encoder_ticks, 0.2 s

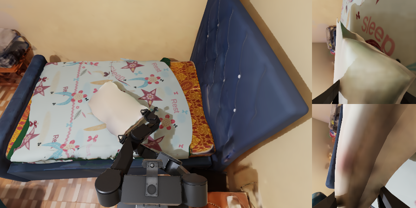R joints -29 -10 64 -71 -91 -24 -1, 420 268 132, 57 75 -33, 13 -48 -87, 39. L joints 62 11 -116 21 38 35 -69, 651 109 126, 61 69 -39, -15 -38 -91, 59. Camera -114 -18 1393, 56 1 -83, 2 -100 1
1717,1933,2771,1244,1017,1774,2032,39,2752,2169,723,2283,2483,2449,1266,59

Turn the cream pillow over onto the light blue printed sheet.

1725,1951,2779,1265,1017,1790,2038,13,2740,2177,743,2262,2503,2448,1267,20
